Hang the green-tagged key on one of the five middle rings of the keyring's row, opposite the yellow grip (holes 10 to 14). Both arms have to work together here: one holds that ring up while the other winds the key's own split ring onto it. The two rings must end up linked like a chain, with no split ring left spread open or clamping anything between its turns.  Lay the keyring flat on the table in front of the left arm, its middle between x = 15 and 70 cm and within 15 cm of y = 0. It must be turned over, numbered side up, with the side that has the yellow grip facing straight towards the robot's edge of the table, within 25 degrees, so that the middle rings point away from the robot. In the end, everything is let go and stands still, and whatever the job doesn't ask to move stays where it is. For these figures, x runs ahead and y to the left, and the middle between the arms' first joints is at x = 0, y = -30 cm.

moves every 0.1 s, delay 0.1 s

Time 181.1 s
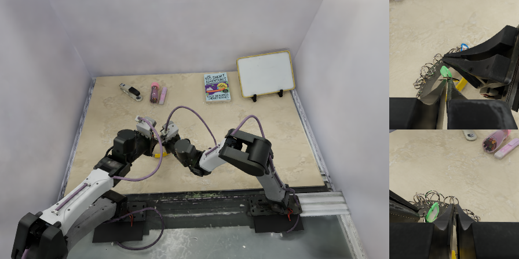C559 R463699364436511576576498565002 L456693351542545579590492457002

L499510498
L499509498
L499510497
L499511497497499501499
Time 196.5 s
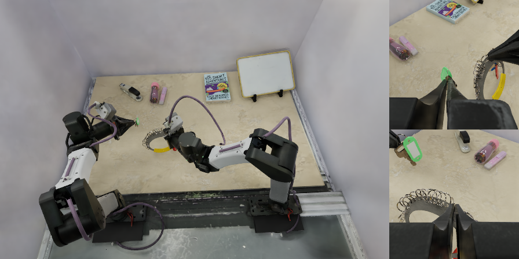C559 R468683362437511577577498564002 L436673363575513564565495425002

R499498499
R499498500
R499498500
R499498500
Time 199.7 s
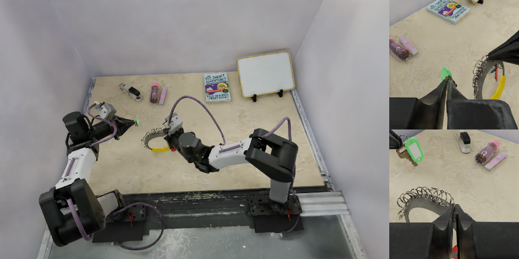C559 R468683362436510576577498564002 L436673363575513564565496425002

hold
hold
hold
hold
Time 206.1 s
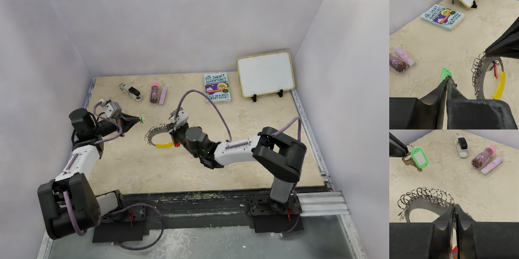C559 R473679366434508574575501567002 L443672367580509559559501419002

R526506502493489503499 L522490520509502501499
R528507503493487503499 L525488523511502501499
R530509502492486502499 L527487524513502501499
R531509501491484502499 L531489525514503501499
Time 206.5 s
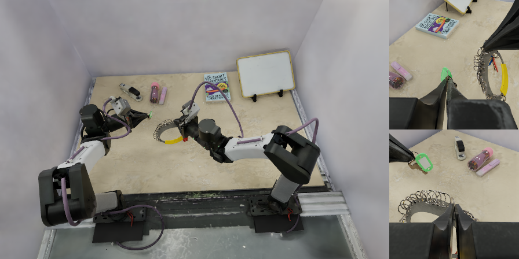C559 R482676371429507570570506571002 L452671371585506553552508415002

R532508500491483503499 L534489525514503500499
R532509498490482503499 L537489525515503500499
R532511497490481503499 L538489524516503500499
R521515491490483502499 L525489519512500500499
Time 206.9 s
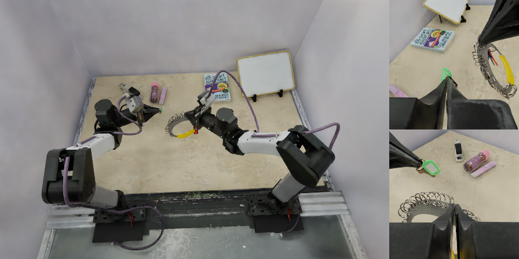C559 R493673377422505563563512577002 L465670377590501544543518412002

R520515490490483502499 L526490518513500500499
R521514490489482502499 L529491518514500500499
R518514489490485501499 L525493517512500500499
R524512493490486502499 L531497515512501500499
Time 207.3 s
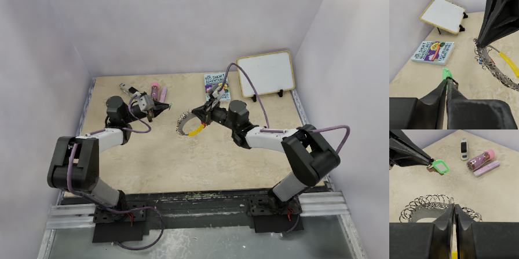C559 R500673381416505554554517582002 L475669381592498538538526411002

R524509493490485503499 L531497515513500500499
R517508491491486502499 L524495515512499500499
R521506495491486503499 L529497513512500500499
R520505496491485503499 L531497513512500500499
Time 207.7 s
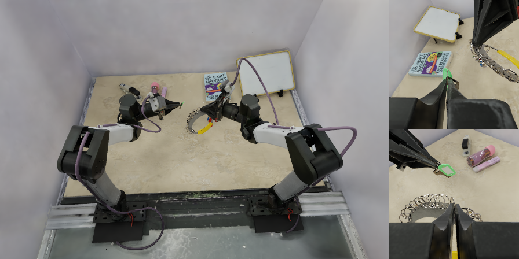C559 R508673382413505548548521585002 L485670382594495532532534411002

R522503498491484504499 L536498514513501500499
R525506501490485503499 L539500513512502500499
R522512499488486503499 L534502511511501500499
R518513496488486503499 L528500512511499500499
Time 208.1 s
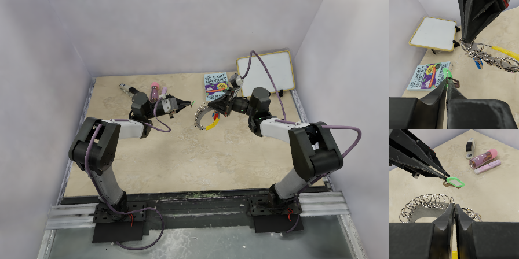C559 R515669386408502540539524589002 L497671385597493525525543413002

R511514494489488502499 L518498510509497499499
R509512494490489502499 L516498509508497499499
R508511495491491501499 L513498509507497499499
R509511496492492501499 L512498509506497499499
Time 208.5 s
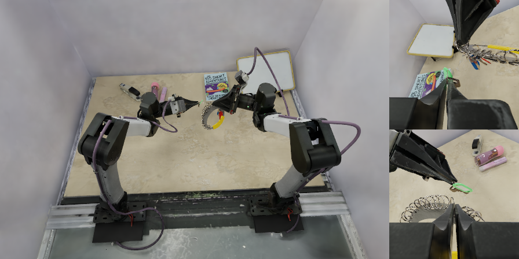C559 R517669386405501532531528591002 L503672386597492522523548416002

R510512497492494501499 L512499508505497499499
R509515497491494501499 L510499507504497499499
R508515498491495501499 L509499507504497499499
R507513498491495501499 L509499507503497499499
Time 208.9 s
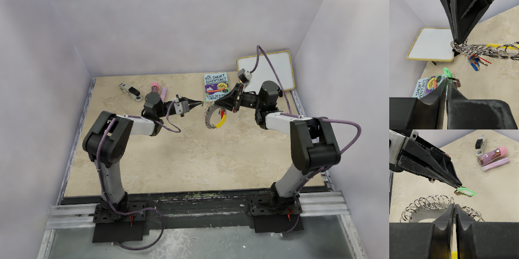C559 R520669387404501529528529591002 L506673386598491520521551417002

R507512499492495501499 L509499507503496499499
R507512498492495501499 L508499507503496499499
R507514498492496501499 L507499507503496500499
R506515498492497501499 L504499507502496500499
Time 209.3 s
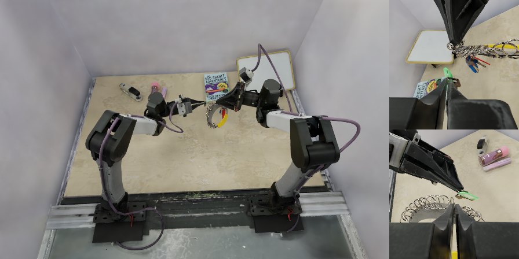C559 R521668387404500527526529592002 L509673386598491518520553417002

R504514497492497500499 L502498508502496499499
R503515497492497500499 L500500507501496500499
R503515498492497500499 L500501507500496500499
R503516498491498500499 L500500506500496500499
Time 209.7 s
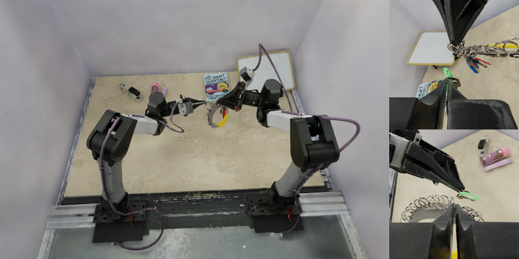C559 R521668387403500526525530592002 L509673387598491518520554418002

R503514498492498500499 L500500506500496499499
R502510498494499500499 L500500506500496500499
R501505497496499500499 L500500504500497500499
R500503498 L501500502
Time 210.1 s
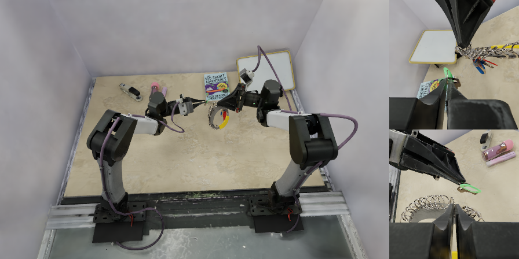C559 R522671387403501525524534591002 L509673388597491521523554419002

R500503499
hold
hold
hold
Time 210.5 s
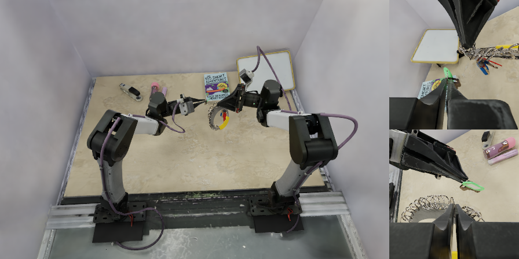C559 R522672387403502524523536590002 L510673388597490522523555420002

hold
L501502497
L503504496
L503504495
L503505494
L503507494
L501507495
L502508494
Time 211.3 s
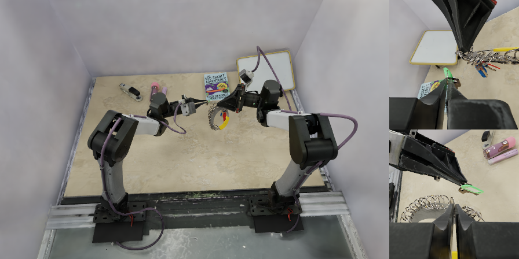C559 R522672387403502524523536590002 L511672387597490521523555420002

L502510492
L503510492
L504510493
L504509494
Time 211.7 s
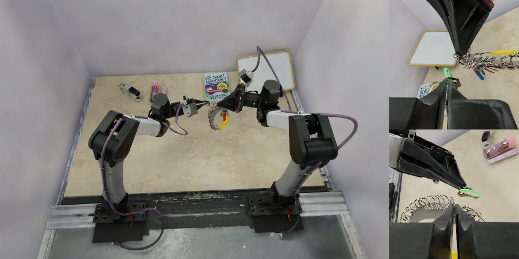C559 R522672387403502524523536590002 L513673386597490521523555420002

L503508495
L504507496
L504506496
L505506496
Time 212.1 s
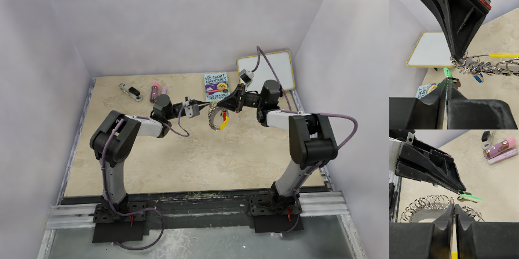C559 R522672387403502524523536590002 L515673385597490521523555420002

L505506496
L503505498
L501504499
L499504500
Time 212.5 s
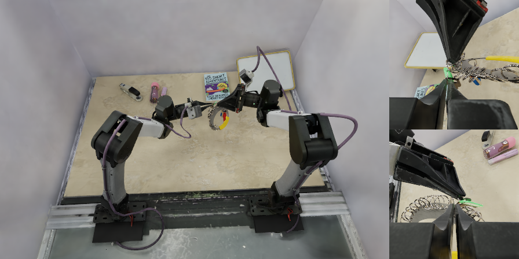C559 R522672387403502524523536590002 L517674384597491521523555419002

L499503500
L499503499
L499503499
L499503499
L499503499
L499503499
L499503499
L499502499
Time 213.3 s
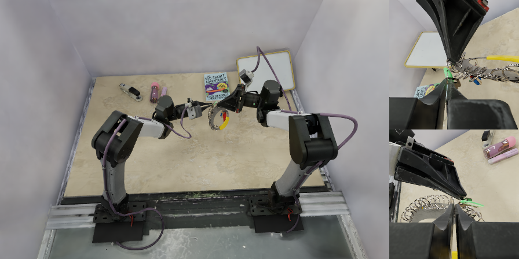C559 R522672386403502524523536590002 L516674385597491522523554419002

L499502499
L499501499
hold
hold
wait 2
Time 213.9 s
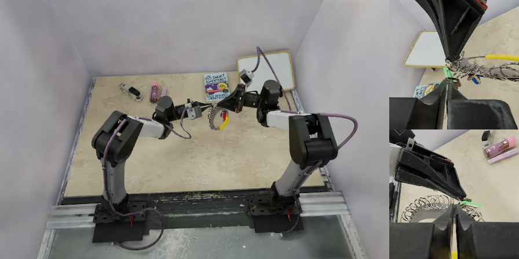C559 R522672386403502524523536590002 L516675384597491522523554419002

L499499499
hold
L499499498
L499497497
L498495497
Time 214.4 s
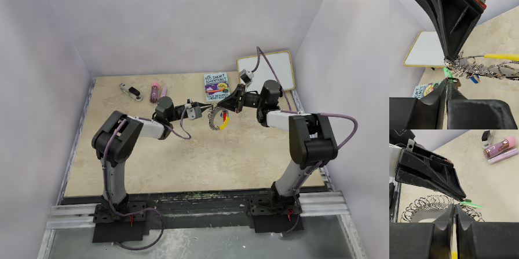C559 R522672386403502524523536590002 L516676384597491522523554419002

L498494496
L499491496
L499489496
L499487497
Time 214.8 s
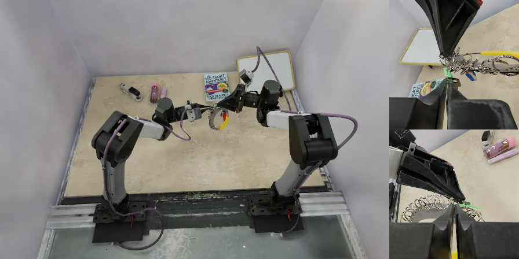C559 R522672386403502524523536590002 L516677383597493522522553418002

L499486498
L500486498
L500486498
L500485498502500498499
L500486498
L500487498
L500490498
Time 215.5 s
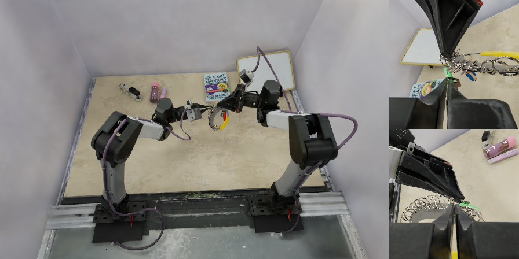C559 R522672386403502524523536590002 L515675383597492522523554419002

L500495499
hold
hold
L500502500
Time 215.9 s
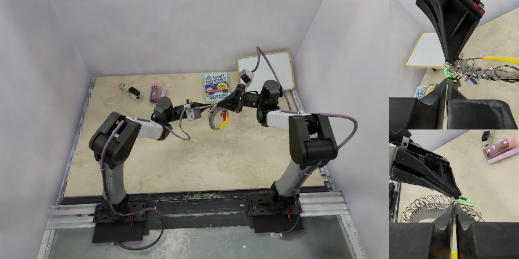C559 R522672386403502524523536590002 L516674383597491522523554419002

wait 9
L501501500
L501500500
hold
L501500500
L501500500
L501499500
hold
hold
hold
hold
hold
hold
hold
L501498500
L500498500
L500497500
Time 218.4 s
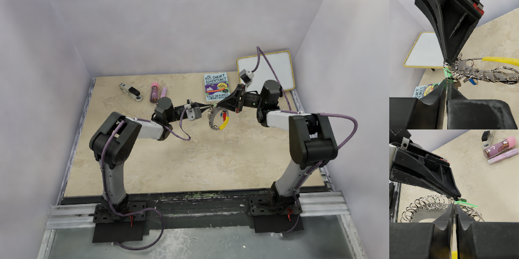C559 R522672386403502524523536590002 L516674382597491522523554419002

L500496500
L500495500
L500494500
L500495500
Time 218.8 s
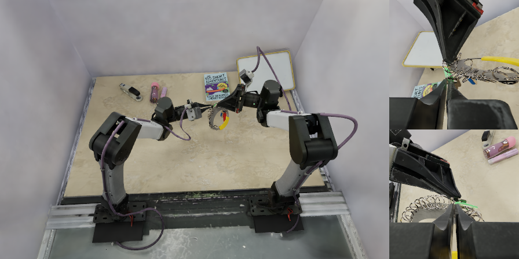C559 R522672386403502524523536590002 L516674382597491522523553419002

L501496500
L501497500
L501497499
L501497499
L501497499
L501497500
L501497499
L501497499
L501497500
L501498500
L501498500
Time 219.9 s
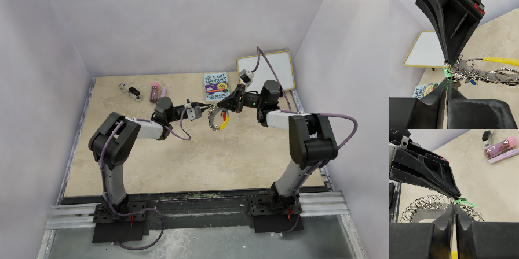C559 R522672386403502524523536591002 L516673383597491522524554419002

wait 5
L500500500
L500499499
hold
hold
hold
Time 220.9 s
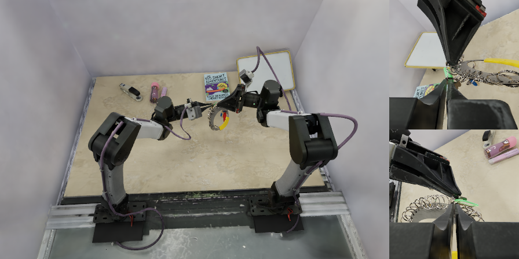C559 R522672386403502524523536591002 L516672383597491522524554419002

L500500499
L500499499
hold
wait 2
L500502498
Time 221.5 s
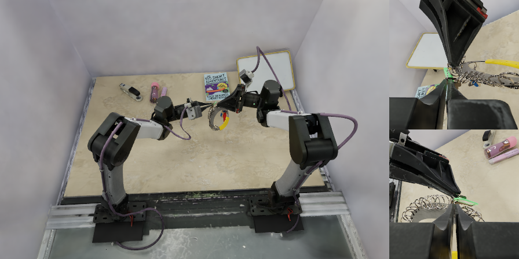C559 R522672386403502524523536591002 L516672383597490523524554420002

L500502498
L500502499
L500502499
L500502499
L500502499
L500502499
L500502499
hold
L500502499
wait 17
L501502499
L501502499
L501502499
L502502499
L502502499
L502502499
L502502499
L502502499
L502502499
L502502499
L502502499
L502502499
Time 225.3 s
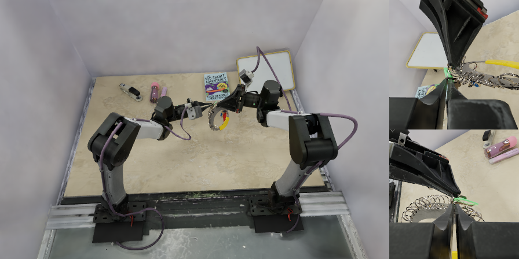C559 R522672386403502524523536591002 L516672383597490523525554420002

L502502499
L501502499
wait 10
L501502500
L501502500
L501503500
L501503500
L501503500
L501503500
L501504500
L501504501
L501504500
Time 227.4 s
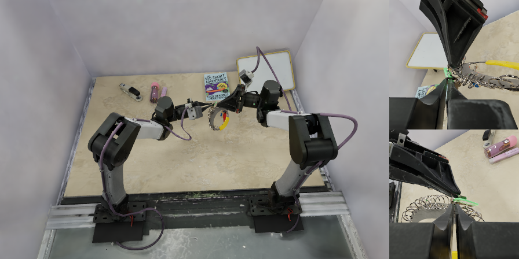C559 R522672386403502524523536590002 L516672383597490523525555420002

L500504500
L500503500
L500503500
L500503500
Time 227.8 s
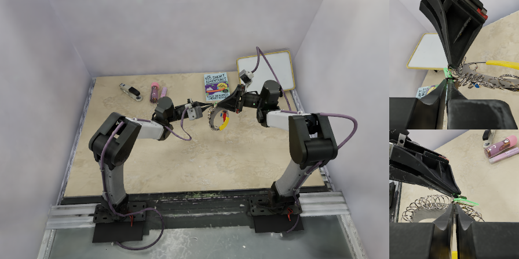C559 R522672386403502524523537590002 L517672383597490523525555420002

L500503500
L500503500
L500503500
L500502500
L500503500
L500503500
L500502500
L500502500
L500502500
L500502500
L500502500
L500502500
L500502500
L500502500
L500502500
L500502500
hold
L500501501
hold
L499500501
L499500502
L499499502
L499499503
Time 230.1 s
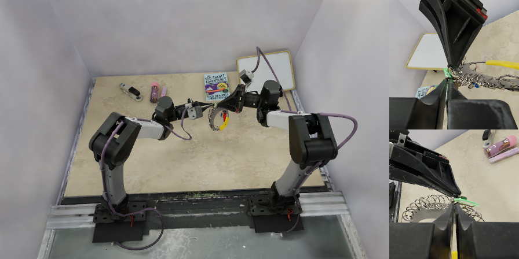C559 R522672386403502524523537590002 L517672383597490522524555420002

L499498503
L498498504
L498497504
L498497504
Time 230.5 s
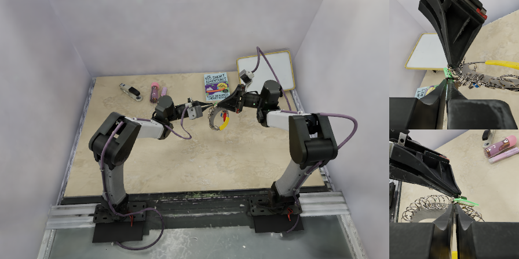C559 R522672386403502524523537590002 L517672383597491522523554419002

L498497504
L498497504
L498497504
L498497504
L498497504
L498497503
L498497503
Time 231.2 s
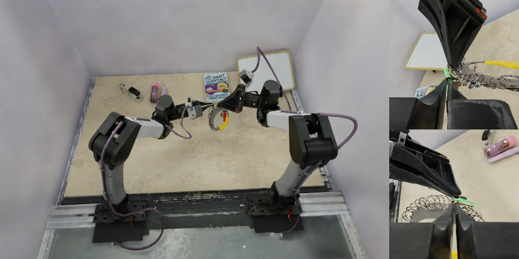C559 R522672386403502524523536590002 L517672383597491521523554419002

L498497503
L498497503
L498497503
L498497503
L499497503
L499497502
L499497502
L499497502
L499497502
L499497502
L499498502
L499497502
L499498502
L499498502
L499498502
L499498502
L499498502
L499498502
L500498501
L500498501
L500499501
L499499502
L499500502
hold
L501500501
L500501501
hold
L500502500
L499502500
L499500499
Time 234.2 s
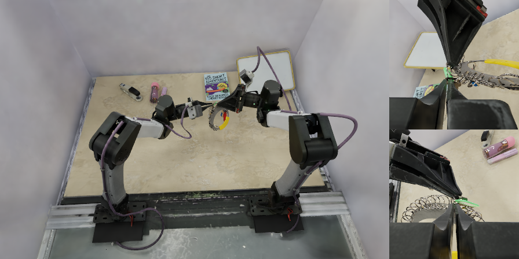C559 R522672387403502525524536590002 L517673383597492522523553418002

L499498499
L498498498
L498498498
L498498498
L498498498
L498498498
L498499498
L498500498
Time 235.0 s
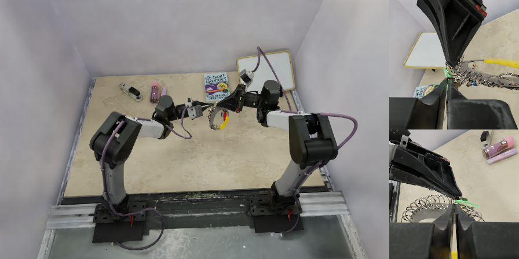C559 R522672387403502525524536590002 L517673383597491522523554419002

L499501498
hold
hold
hold
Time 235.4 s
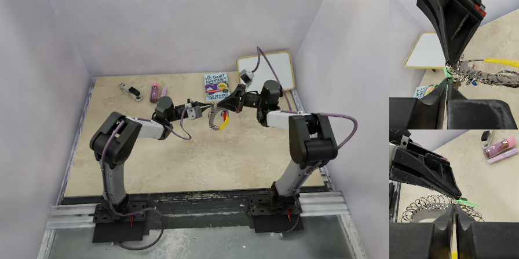C559 R522672386403502524523536590002 L516673383597491522523554419002

hold
L499500500
L499499499
hold
L499498499
L498497499
L498496499
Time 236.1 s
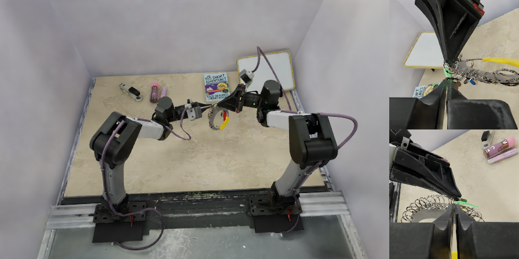C559 R522672387403502524523536590002 L516674383597491522523554419002

L498496499
L499494500
L499493500
L499493500
L499493499
L499493499
L499493499
L499492499
L499492499
L499492499
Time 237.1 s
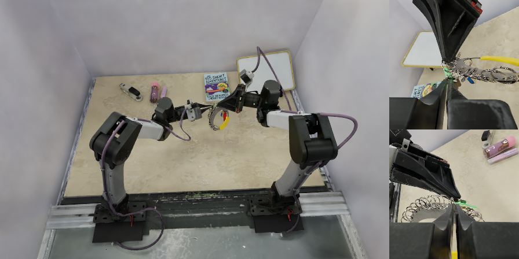C559 R522672386403502524523536590002 L516674382597491522523553419002

L500494499
L501496498
L501499498
hold
